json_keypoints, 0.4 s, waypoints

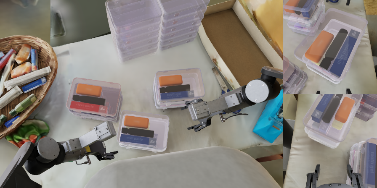R 269 -157 108, 3 59 -81, 99 9 10, 60. L 240 115 60, 12 -57 -81, -98 -20 0, 60. Camera 105 34 897, 33 -6 -94, -19 -98 0
{"right": {"points": [265.2, -227.4, 204.8, 229.2, -160.3, 103.8, 308.3, -153.2, 111.9]}, "left": {"points": [225.9, 184.2, 157.5, 200.9, 107.2, 60.4, 279.0, 123.3, 60.2]}}

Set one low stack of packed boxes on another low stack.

{"right": {"points": [263.2, -226.1, 196.9, 227.7, -159.0, 95.9, 305.8, -151.8, 104.1]}, "left": {"points": [223.9, 177.2, 154.2, 198.9, 100.5, 56.9, 276.8, 116.3, 56.9]}}
